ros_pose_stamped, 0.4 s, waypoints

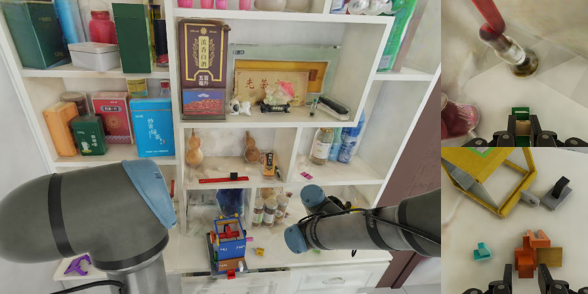R 521 -408 45, 16 -51 -85, -96 -29 0, 29. L 644 307 83, 48 -14 -87, -78 -52 -35, 16. Camera -95 108 817, 86 -9 -50, -8 -100 3
right_pose: {position: {x: 0.5206, y: -0.4085, z: 0.0453}, orientation: {x: 0.772, y: -0.572, z: 0.225, w: 0.164}}
right_gripper: {position: 0.0291}
left_pose: {position: {x: 0.6441, y: 0.3066, z: 0.0833}, orientation: {x: -0.834, y: 0.488, z: -0.249, w: 0.062}}
left_gripper: {position: 0.0163}

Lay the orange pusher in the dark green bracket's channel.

right_pose: {position: {x: 0.5221, y: -0.4174, z: 0.0313}, orientation: {x: 0.771, y: -0.572, z: 0.225, w: 0.166}}
right_gripper: {position: 0.0296}
left_pose: {position: {x: 0.6441, y: 0.3066, z: 0.0834}, orientation: {x: -0.835, y: 0.487, z: -0.249, w: 0.062}}
left_gripper: {position: 0.0000}
